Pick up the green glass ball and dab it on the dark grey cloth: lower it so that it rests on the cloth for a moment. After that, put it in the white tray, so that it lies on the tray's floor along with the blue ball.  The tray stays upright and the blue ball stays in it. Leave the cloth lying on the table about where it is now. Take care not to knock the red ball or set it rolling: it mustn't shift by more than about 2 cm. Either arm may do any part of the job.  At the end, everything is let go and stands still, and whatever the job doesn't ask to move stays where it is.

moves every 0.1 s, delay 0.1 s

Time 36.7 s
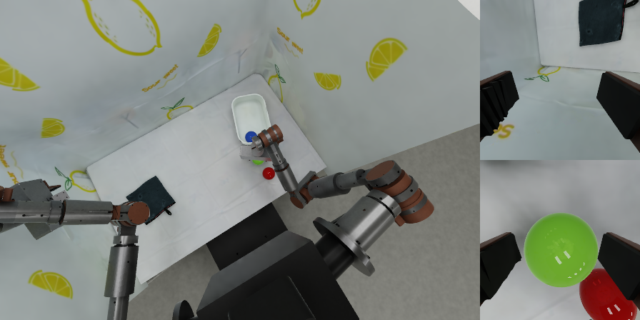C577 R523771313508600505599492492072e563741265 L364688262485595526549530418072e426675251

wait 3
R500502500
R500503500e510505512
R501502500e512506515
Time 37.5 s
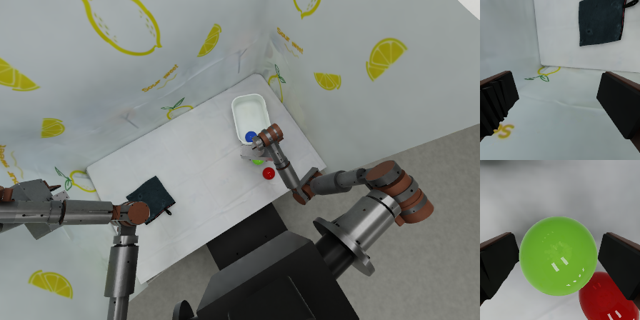C577 R523772314508600505599492491072e566743269 L364688262485595526549530418072e426675251

R500502500
R500502500e508503511
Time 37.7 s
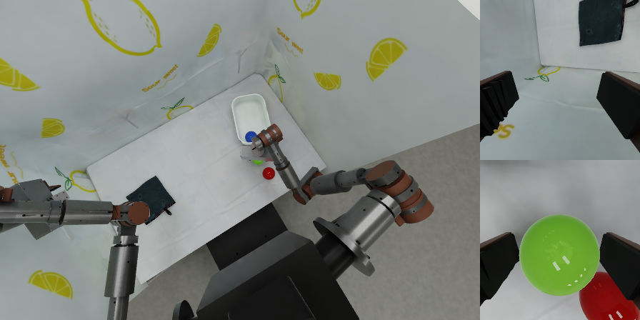C577 R523773314508599505599492492072e566743270 L364688262485595526549530418072e426675251

R500502500e510504514
hold
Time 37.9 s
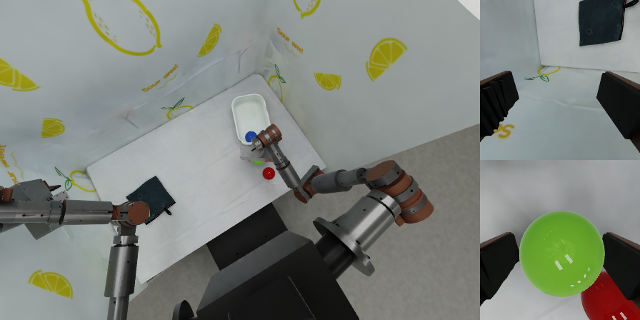C577 R523773313509599506599492492072e568744271 L364688262485595526549530418072e426675251

hold
hold
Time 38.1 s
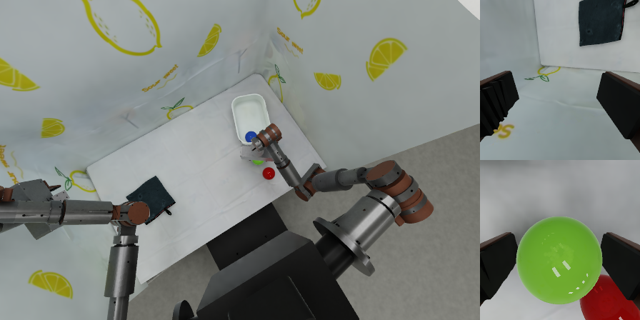C577 R523774314509599506599492492072e569744273 L364688262485595526549530418072e426675251

hold
R500500500500500500495
R500500500500500500495
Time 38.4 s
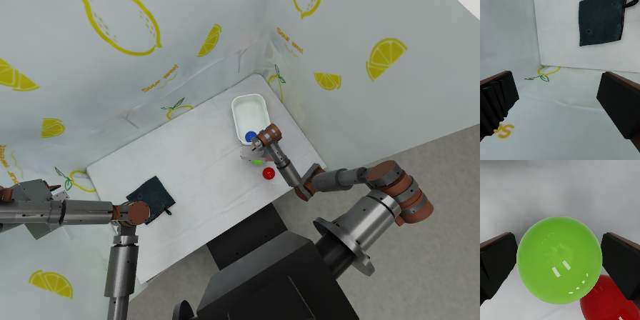C577 R523774314509599506599492492071e569744273 L364688262485595526549530418072e426675251

R500500500500500500491
R500500500500500500491
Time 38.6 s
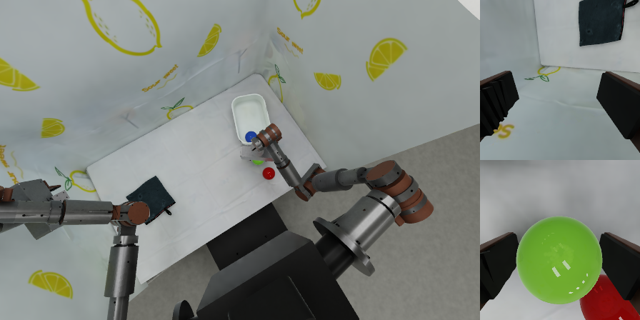C577 R523774314509599506599492492069e569744273 L364688262485595526549530418072e426675251

R500500500500500500491
R500500500500500500491
